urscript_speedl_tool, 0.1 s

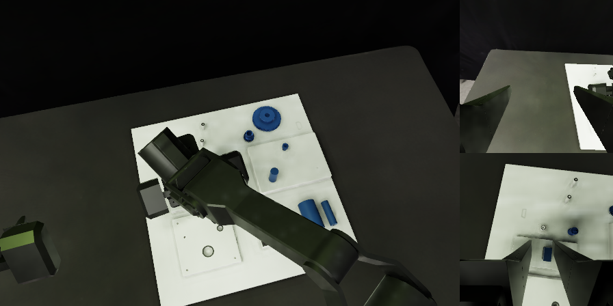R -70 698 286, -17 87 46, 93 -1 36, 27. L -294 478 124, -20 64 74, 96 -1 27, 85. Camera 760, 1 90 44, 100 -1 0

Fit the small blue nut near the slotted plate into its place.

speedl(in_tool([0.034, 0.157, 0.040, 0.40, -0.08, -0.77]), a=5) # right
rq_move(179) # right
speedl(in_tool([0.000, 0.000, 0.000, 0.00, 0.00, 0.00]), a=5) # left
rq_move(2) # left
